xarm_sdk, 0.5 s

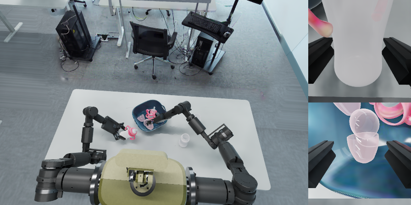R 485 9 83, 10 49 -86, 44 -80 -41, 66. L 383 202 70, -12 -64 -76, -99 8 9, 63. Camera -80 -42 1289, 53 3 -85, 7 -100 1
right.set_servo_cartesian([484.7, 8.8, 82.9, -154.6, -17.1, 20.7])
right.set_gripper_position(726)
left.set_servo_cartesian([382.6, 201.9, 70.5, 173.3, -40.0, -90.2])
left.set_gripper_position(691)

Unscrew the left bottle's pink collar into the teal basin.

right.set_servo_cartesian([454.8, 53.7, 123.7, -147.0, -8.7, 6.1])
right.set_gripper_position(736)
left.set_servo_cartesian([382.3, 205.6, 68.5, 172.9, -39.8, -89.6])
left.set_gripper_position(246)
